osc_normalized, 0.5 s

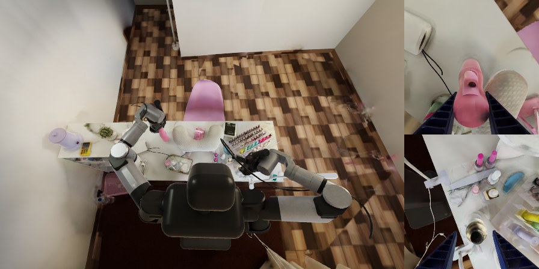R 232 -236 216, 12 33 -94, 94 -33 0, 53. L 485 310 201, 11 13 -98, 77 -64 0, 43. Camera 26 -4 1234, 38 2 -92, 2 -100 -1

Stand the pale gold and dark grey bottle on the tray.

[-0.018, -0.061, -0.076, 0.000, 0.000, 0.000, -0.02, 0.000, 0.000, 0.000, 0.000, 0.000, 0.000, 0.43]
